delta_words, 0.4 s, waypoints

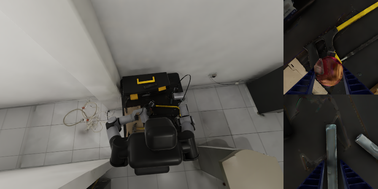R 341 1349 467, -1 94 34, 98 8 -19, 34. L 58 1249 292, 25 89 39, 83 2 -56, 53. Camera 1369, -2 94 35, 100 2 0

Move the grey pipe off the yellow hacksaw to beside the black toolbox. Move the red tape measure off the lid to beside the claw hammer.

R right 0 tipaway 0 open 3 L right 15 down 42 near 30 tipnear 1 cw 2 close 41
